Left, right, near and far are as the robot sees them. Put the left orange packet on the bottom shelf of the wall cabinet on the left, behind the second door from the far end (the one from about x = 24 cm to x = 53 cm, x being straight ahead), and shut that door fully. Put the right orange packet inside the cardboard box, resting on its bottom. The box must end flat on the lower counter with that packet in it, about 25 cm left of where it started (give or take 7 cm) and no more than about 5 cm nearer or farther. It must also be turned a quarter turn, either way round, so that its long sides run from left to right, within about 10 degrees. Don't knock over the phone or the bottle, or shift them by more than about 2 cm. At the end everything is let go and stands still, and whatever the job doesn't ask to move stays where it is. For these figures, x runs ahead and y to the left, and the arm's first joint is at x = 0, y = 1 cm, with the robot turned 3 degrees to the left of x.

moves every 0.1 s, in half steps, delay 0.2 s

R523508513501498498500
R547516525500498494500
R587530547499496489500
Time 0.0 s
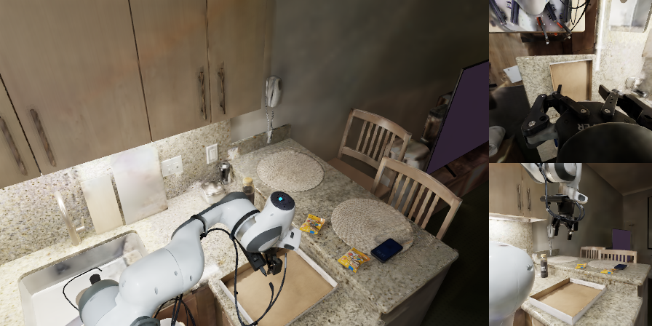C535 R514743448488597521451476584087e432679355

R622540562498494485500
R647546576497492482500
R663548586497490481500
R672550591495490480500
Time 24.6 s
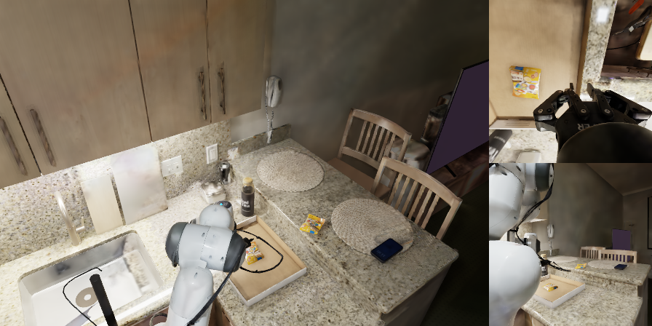C535 R476818511498600502419500442037e472685413

R488304536539512517500
R486306536543514518500
R487308534545514518500
R485308533545514518500
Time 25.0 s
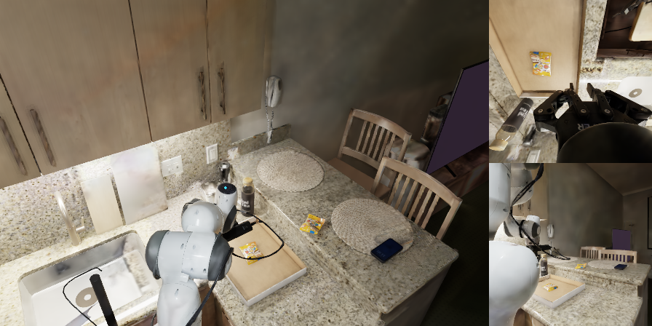C535 R475790519490598520415502447037e462677399

R487308534545514518500
R488306536545514518500
R488304542547514519500
R485300548546514521500
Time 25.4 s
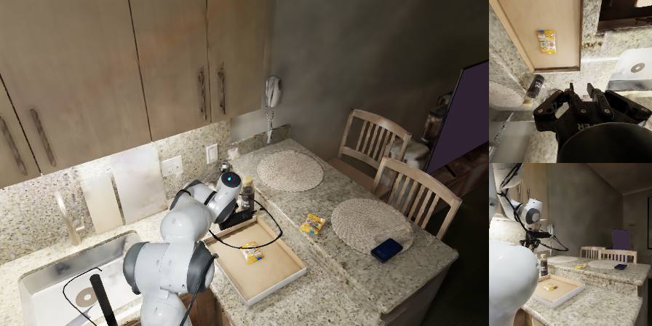C535 R473763525483589542411504455037e453674388

R482300551548514521500
R483300555548514521500
R484300560548512521500
R486302565547512519500
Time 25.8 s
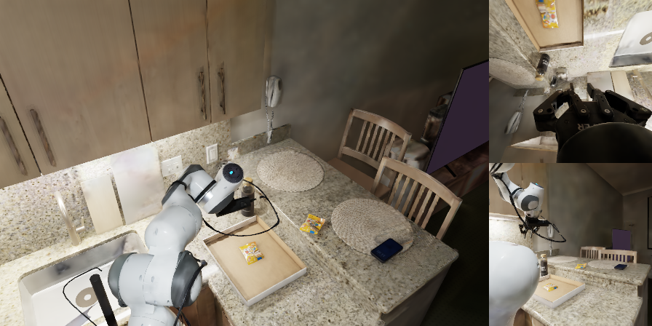C535 R471735531479576562407504464037e447673379

R487304571545512518500
R486308575543512518500
R484310581539510517500
R484312587536510518500
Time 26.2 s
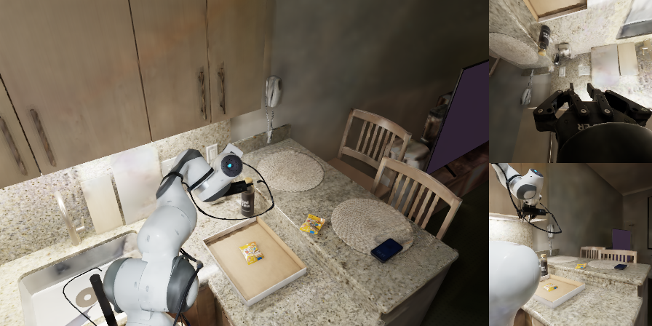C535 R469708538477559578405503470037e446673376

R484316597535508518500
R483320607533508517500
R481326613531506515500
R483330616529506514500
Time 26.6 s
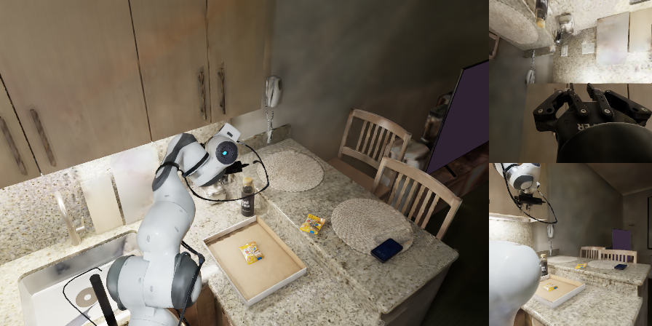C535 R466682546478544587403503474037e448674379

R486350606525504513500
R491366595523502513500
R497406572518502511500
R501436550514500510500
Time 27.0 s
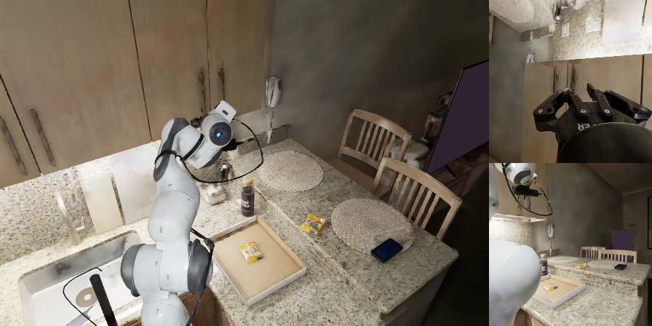C535 R463661558479533592403503477037e453674389

R501460535511500507500
R499468525509500506500
R497472520507502506500
R498472516507502504500
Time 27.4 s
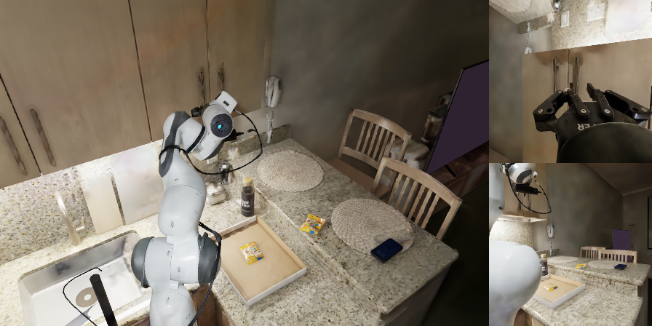C535 R463655563478529593403501477037e457676395

R496478514505502504500
R499488510
R502494507
hold
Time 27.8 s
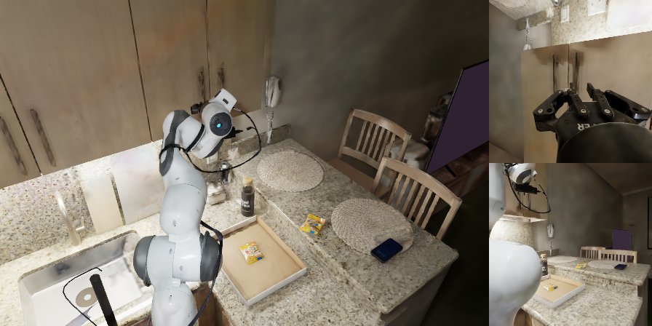C535 R463652565479526594403501478037e458676397

hold
hold
R499502498
R499502498
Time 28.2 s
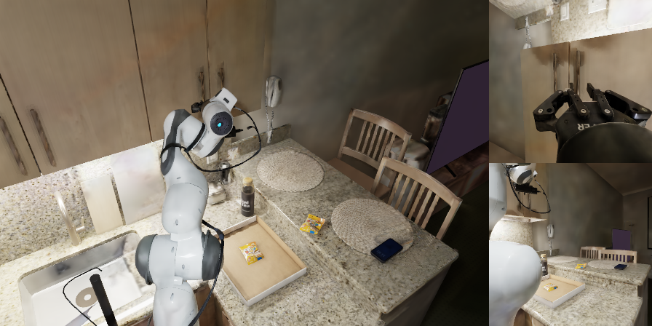C535 R463651566479526594402500478037e458677398

R499502498
R499502498
R499502496
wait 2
R495508519
R489514541
R484520566
R481522584
R486518589
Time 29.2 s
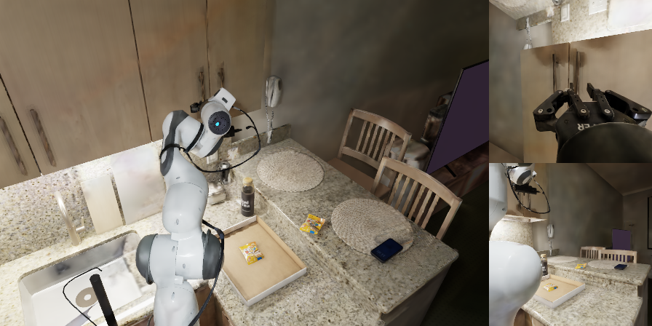C535 R462652567480527594402501479037e459677400

R489514586
R494508575503496503495
R497502565503498503495
R502496546503498503463
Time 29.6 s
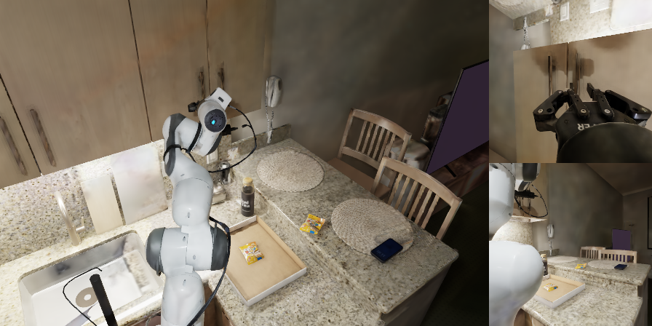C535 R458657578480528594402501479037e462681409

R504492530503498503468
R503492518502500501470
R505492512502500501480
R506492508500500500488
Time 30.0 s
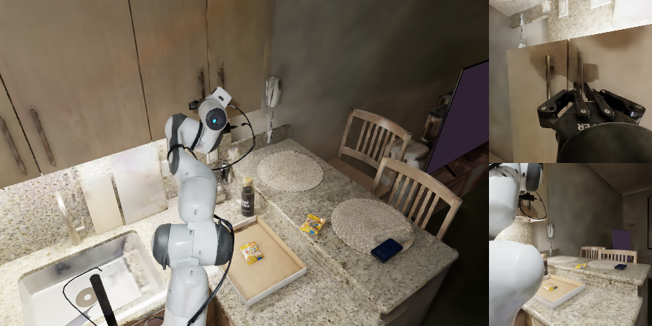C535 R458658584479526594403500478016e464685416

R506492508502500501488
R506492508502500501488
R506492508
R506492508
R506492508
R506492508
R506492508
R506492508
R506492508
R506492508
R514492485502506501490
R525492463502512501490
R531492438500520500490
R540492415500526500490
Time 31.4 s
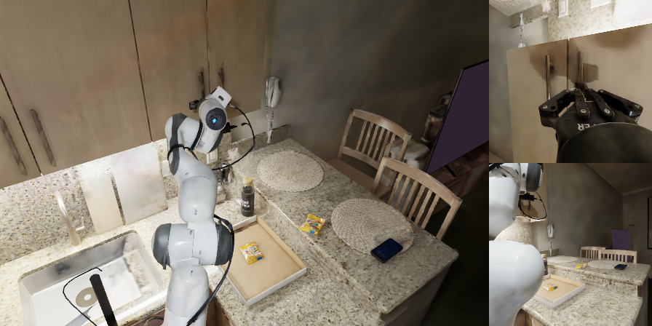C535 R458658584479526594402500478013e464685415

R541494397498528499490
R539494386498530499490
R533492378499530498490
R528492375499530498490
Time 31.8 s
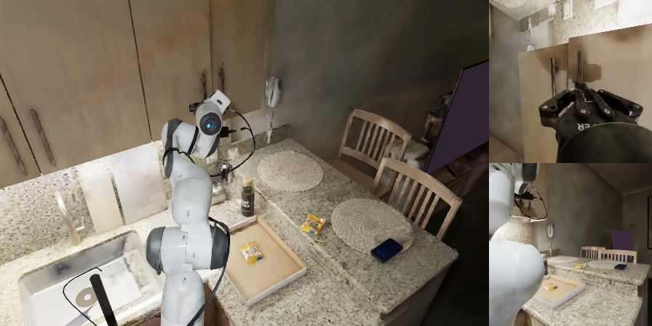C535 R460658577487526596401499487013e461681408

R518492372501530498490
R512492373501528498490
R504492372501528498490
R495492374501528498490
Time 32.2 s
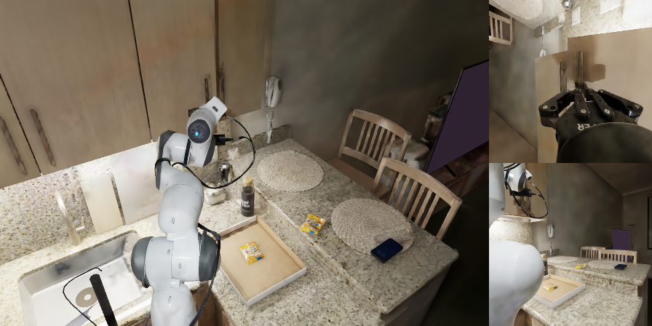C535 R464658565500526596400499500012e456676395

R488492376501528498490
R481492379502528499490
R472490382502528499490
R467490385502528499490
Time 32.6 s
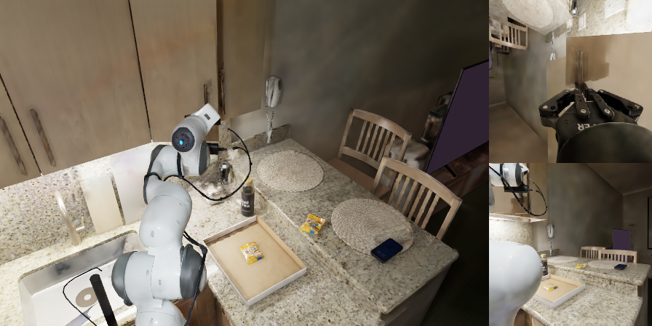C535 R464658551512527596401499512012e448674381

R460490389501528498490
R452490394501528496490
R447490398501526496490
R442490403501526496490
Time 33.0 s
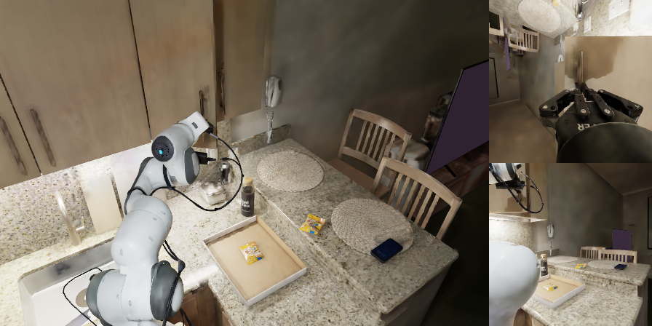C535 R461658538523527593403499524012e436675370

R436490408503526497490
R431490413503526497490
R427490420503526497490
R423490425503526497490
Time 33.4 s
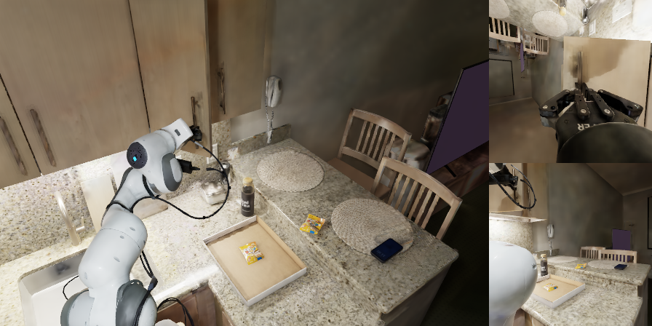C535 R455658526534528590407499536012e423681360

R416490429503526497490
R410490434504526495490
R417490446504522495490
R424490459501518496490
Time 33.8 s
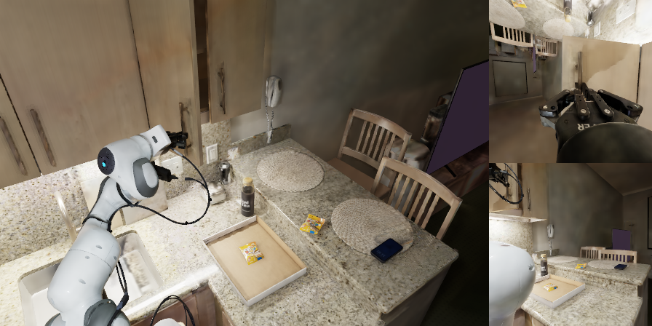C535 R446658515545528585412499548012e412689354

R438490475501512496490
R452490485501510498490
R462490494500506500490
R468490497498506499490
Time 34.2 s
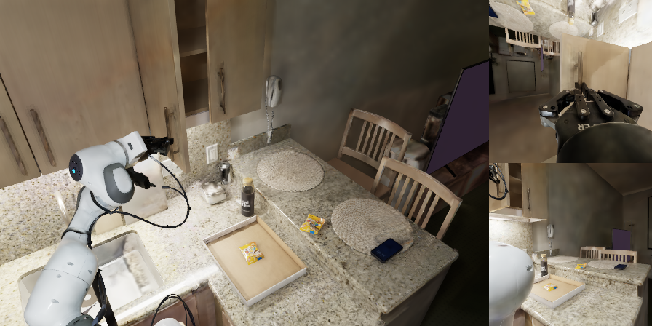C535 R436658507553526581416500555012e404696350

R477490502
R482490505
R487490509
R491490510
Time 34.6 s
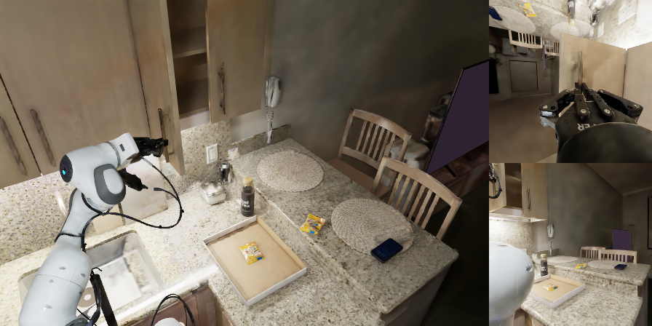C535 R433658505555526580418500557012e402698349

R491490510
R491490510
R489490509
R489490509
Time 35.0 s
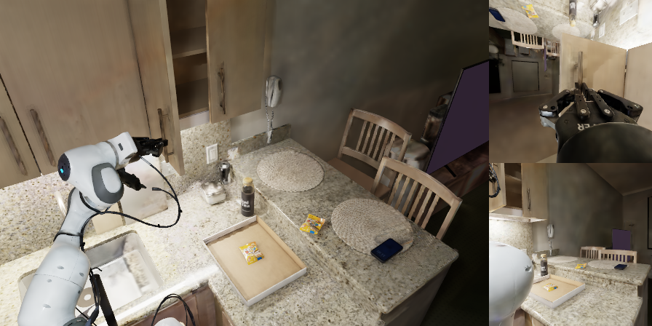C535 R432658505556527578419501558012e401698350

R489490509
R489490509
R489490509
R489490509
R489490509
R489490509502498501523
R489490509502498501523
R489490509502498501523
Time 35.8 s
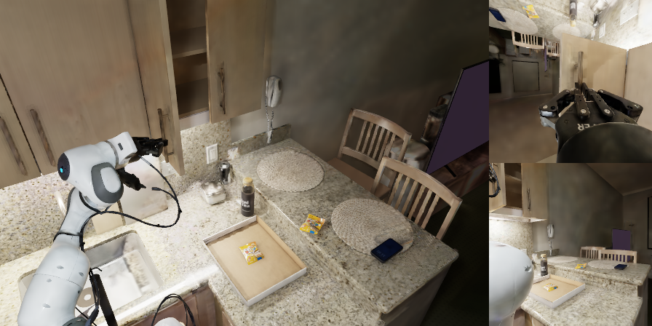C535 R432658505556527578419501558012e401698350

R500498508502498501513
R497504482
R489506458
R496510422498500501500
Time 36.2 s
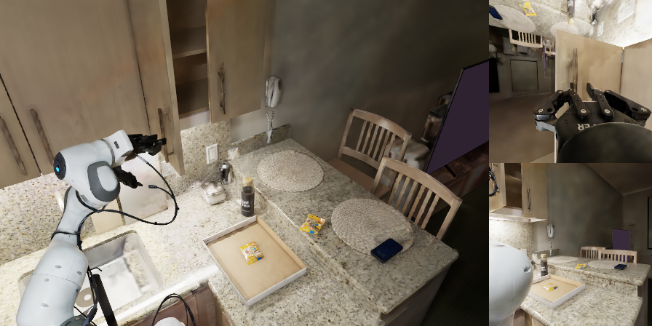C535 R429656506555525579418500557036e400699351

R503514391496498501500
R553528374493496502500
R602542368488494505500
R647562387486494506504
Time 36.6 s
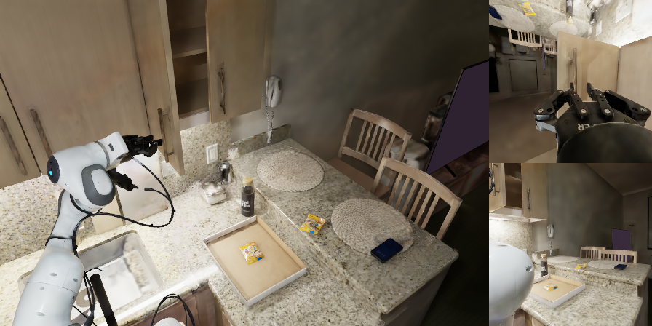C535 R427654500554524580417499556035e401701346

R668580407481492509500
R672600446478492511515
R672614477478490513511
R667626502476490512521
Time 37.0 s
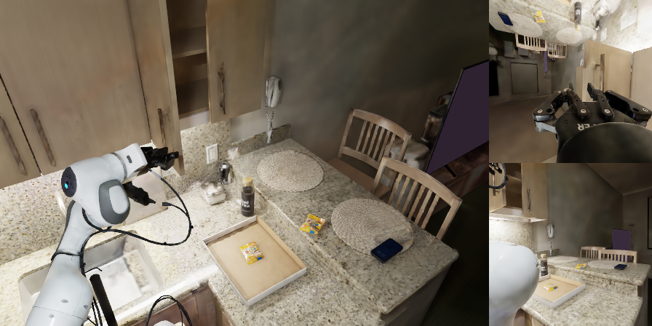C535 R446657485553530580417499555040e407702334

R665632520473488513512
R658636535473488515522
R652636544473488515512
R644638556474490518518
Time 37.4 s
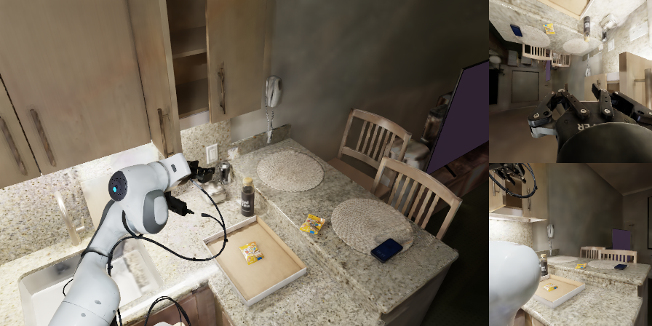C535 R472670483550541576416500555062e414698332

R640638565474492518510
R633638576474496518513
R630638585476500518505
R625632596477508516506
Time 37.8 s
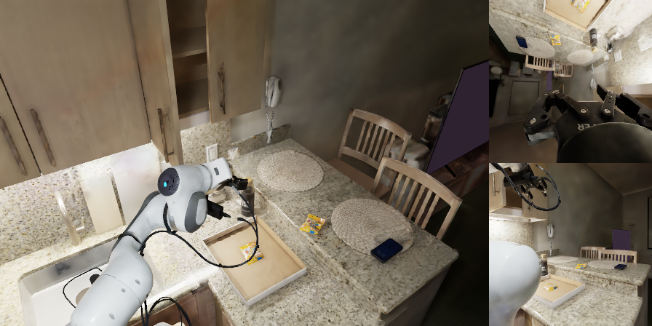C535 R495685490546553571416499555081e424688340

R624626607477512516500
R622622616477516515500
R618622623477520515500
R614622631479522515500
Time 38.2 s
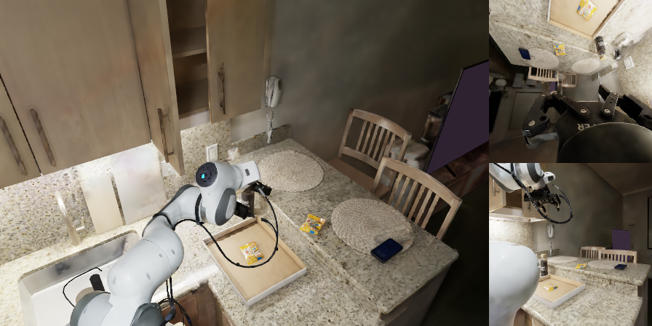C535 R515702501545563563420497560087e434678357

R611622632479522517500
R610624628479520517500
R609628623479518517500
R605630616480512513500
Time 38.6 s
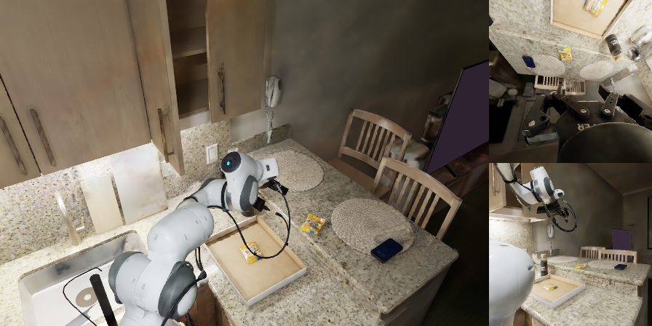C535 R533717518547571552428498569087e449674379

R598634610478506511500
R592640602479498507500
R584644596481492503500
R578648588482484499500
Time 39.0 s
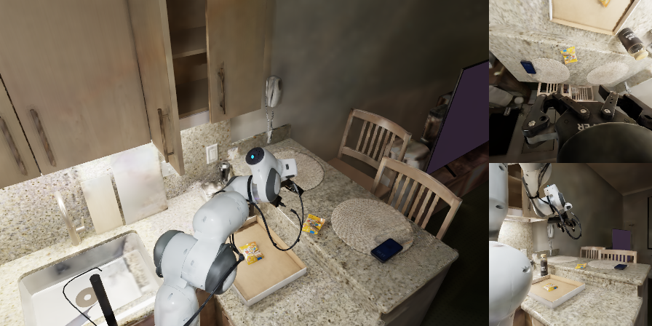C535 R551733533546577544433499574087e470678397

R571650582482478497500
R566652576484468491500
R562650575485462488500
R557652572485458486500
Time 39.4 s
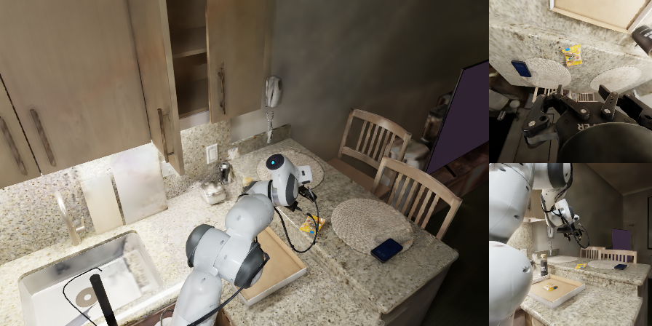C535 R566751542543580541430502571087e487689410

R555654571485458486500
R544638566487460486500
R534624563489462487500
R510588553491472489500
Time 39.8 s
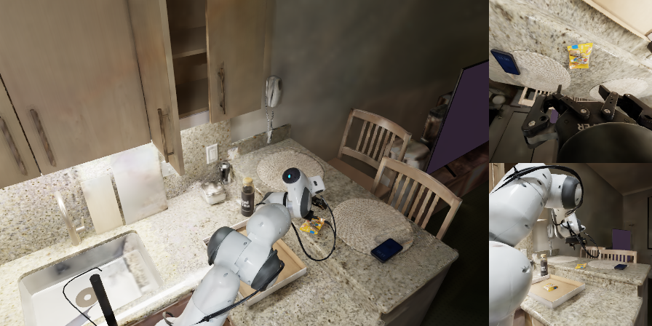C535 R579770549540580544420507559087e499701417

R488558544492478492500
R471534538493484494500
R460522533493486494500
R455522527493488494500
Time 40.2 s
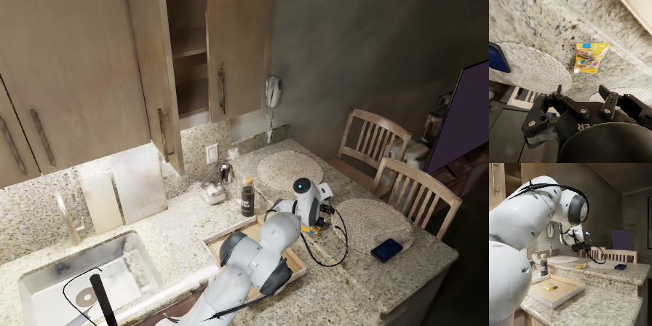C535 R587781552538580546415510552087e505711422

R454528525491488495500
R459530520493490496500
R472526511494494498500
R490516499
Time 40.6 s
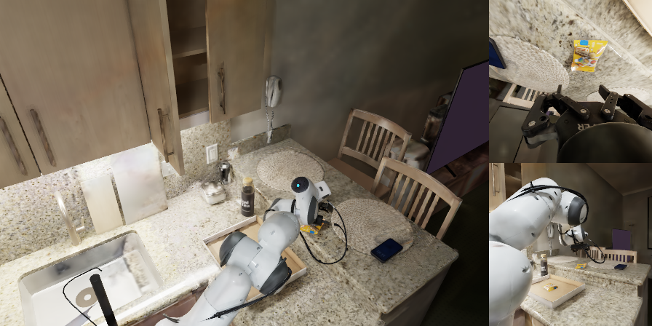C535 R584781555538579547414512549087e505712423

R503506490
R507498489
R505496491
R499494496
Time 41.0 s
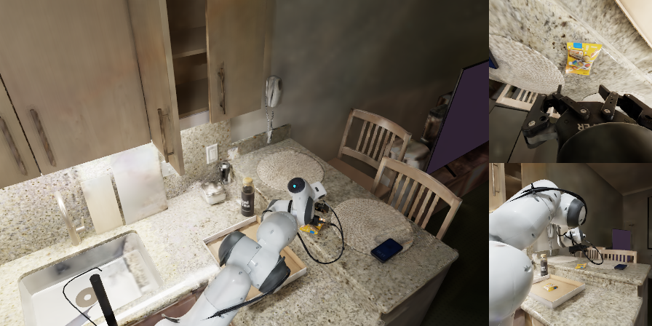C535 R582784557537580547413513547087e505713424

R497494497
R497494497
R497494497
R497496497
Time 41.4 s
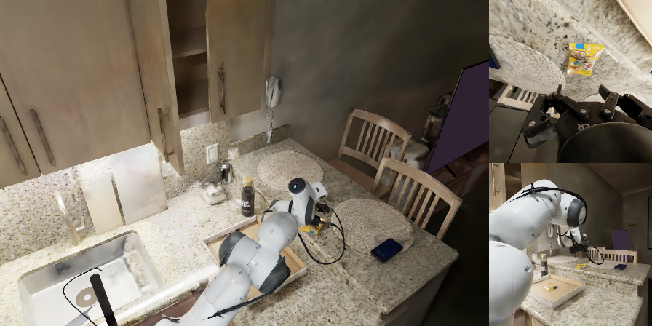C535 R582784556538580546413514547087e505713424

R497500497
R497502497
R497504497
R497504497
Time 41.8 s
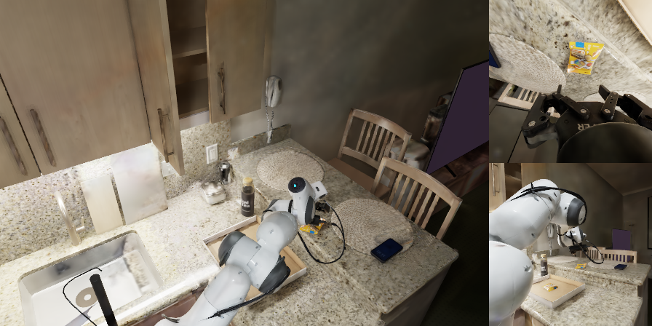C535 R582783556538580547413514547087e505713424

hold
hold
hold
hold
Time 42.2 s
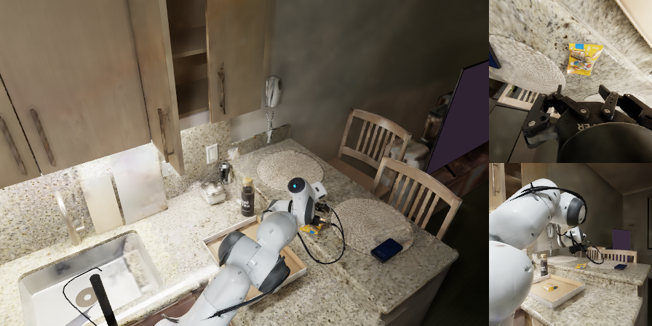C535 R582784556538580546413514547087e504713424

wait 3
R498522499509500490500
R498542501520500481500
R496568501529500471500
R488564497523498475500
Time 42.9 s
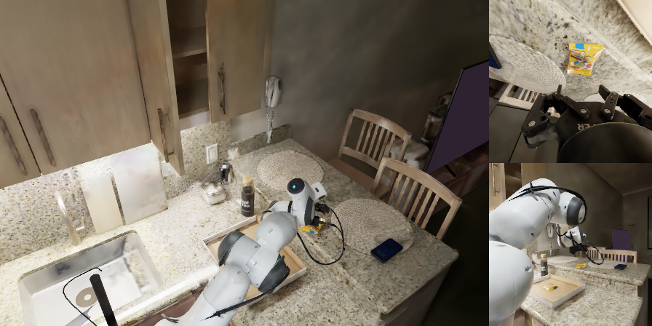C535 R582784556540578548414515548087e504713425

R486568496520500479500
R482548503520496481500
R482552512517496482500
R478568519514494487500
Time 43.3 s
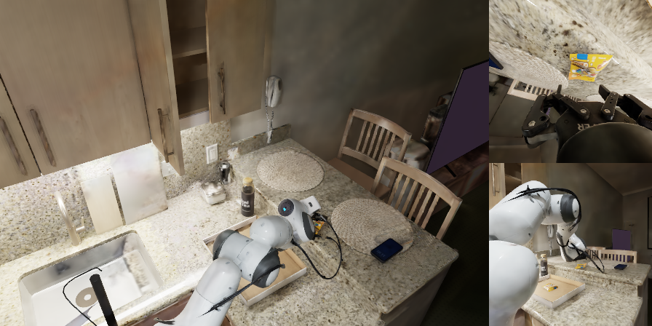C535 R583793554551566555417520552087e499713430

R482570520508492492500
R488568520504490495500
R498556516502490499500
R507540512502492499500
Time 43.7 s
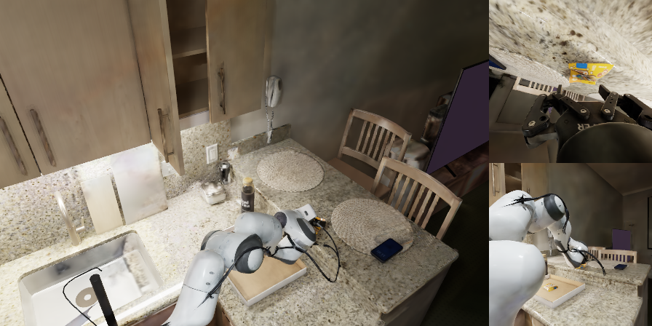C535 R582798553556558559419522555087e489717438

R506534516505492505500
R501534521509492511500
R495538526512492518500
R494538523513492520500
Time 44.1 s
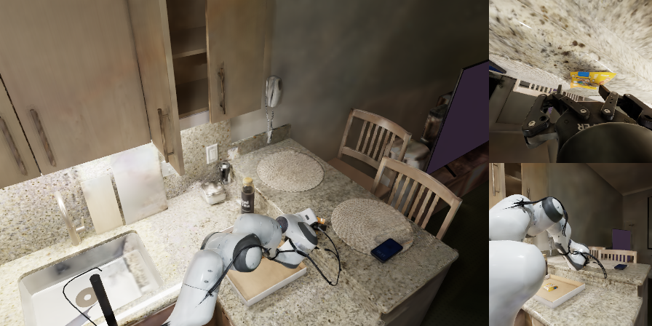C535 R584801552555558560419521555087e489720440

R495538519514490518500
R494538515512492518500
R494534515508492510500
R494532515503492505500
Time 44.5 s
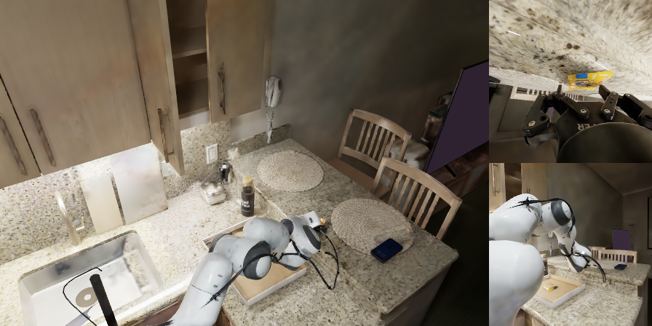C535 R584803553550559564418509556087e495721437

R491530516499492502500
R491530516500490500500
R491530516500492500500
R494528515498492499500
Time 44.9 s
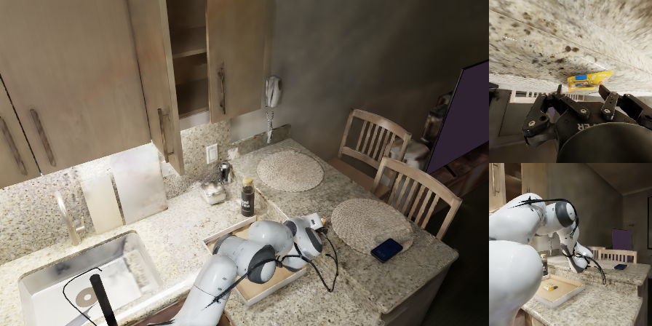C535 R584803553547559566417504556087e499721435

R494528515498492499500
R499524512498494499500
R505514505
R508508502
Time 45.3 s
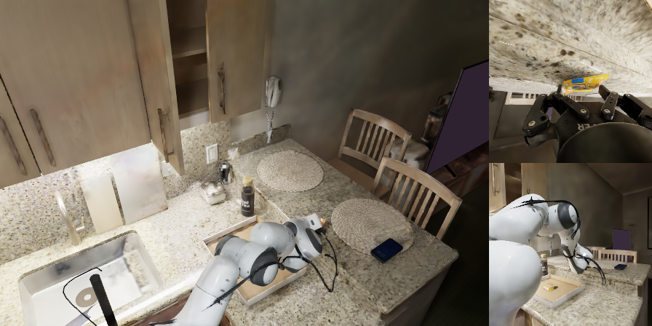C535 R582805554545559567416503554087e500723434

R504504499
R503504497
hold
R498492499
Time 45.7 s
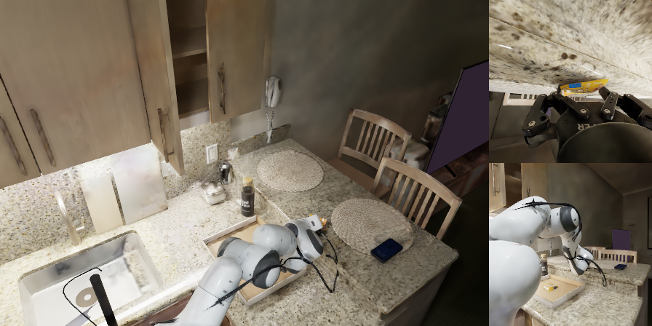C535 R583808555545559567415504553087e502725434

R498492499
R498492499
R498492499
R498492499
R498492499
R498492499
R496494499500500500460
R498494499500500500460
R496498499500500500460
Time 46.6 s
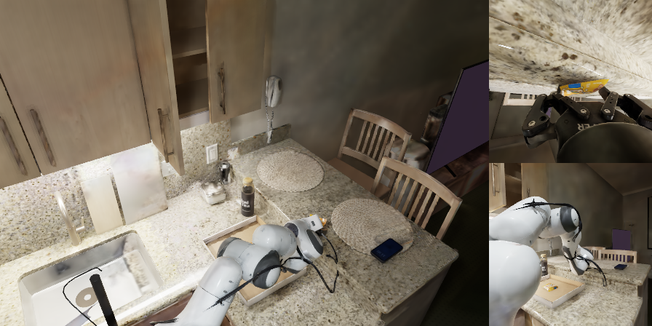C535 R583807555545559567415505553086e502725434

R497500497500500500460
R497500497500500500460
R497500497500500500460
R499500496
